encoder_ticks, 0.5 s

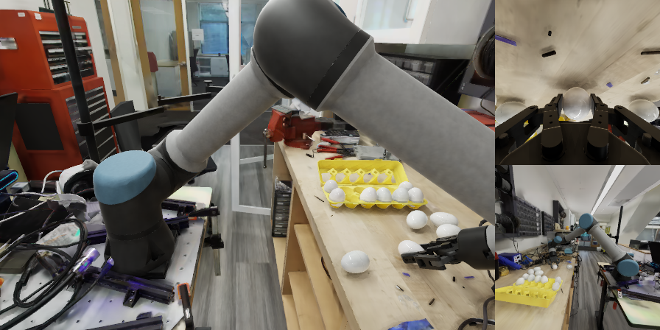R joints -205 -43 72 -79 -67 25, 627 -44 27, -37 61 -71, -86 -51 1, 42. Camera 223 -465 455, 4 90 -44, 100 -4 2
-290,1557,2867,1150,1287,2337,42

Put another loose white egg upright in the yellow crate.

-174,1335,3028,878,1177,2640,30
